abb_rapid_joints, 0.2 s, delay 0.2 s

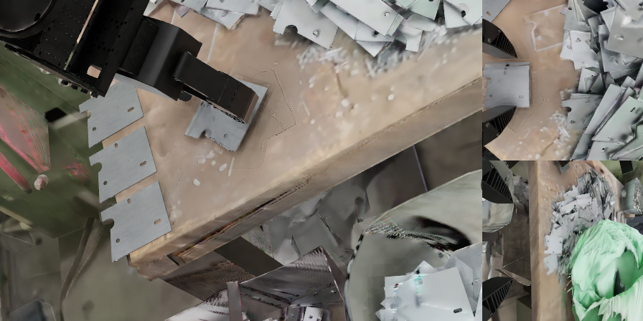R joints 22 -15 -15 -159 -40 78 -15, 374 -235 117, 81 11 -58, 13 -99 0, 94. L joints -83 5 -83 -43 68 79 -8, 565 65 16, 10 -8 -99, -64 -77 -1, 67. Camera 72 -243 702, 49 34 -80, -12 -88 -45
T_ROB_R: MoveAbsJ [21.9,-15.1,-14.6,-159.4,-39.9,78.3,-14.8], vmax, fine, tool0;
T_ROB_R: g_MoveTo 94.4;
T_ROB_L: MoveAbsJ [-82.5,4.7,-82.5,-43.4,68.2,78.8,-7.5], vmax, fine, tool0;
T_ROB_L: g_MoveTo 67.3;

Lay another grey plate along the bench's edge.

T_ROB_L: MoveAbsJ [-83.8,2.5,-86.7,-39.3,77.4,77.2,-2.6], vmax, fine, tool0;
T_ROB_L: g_MoveTo 67.7;
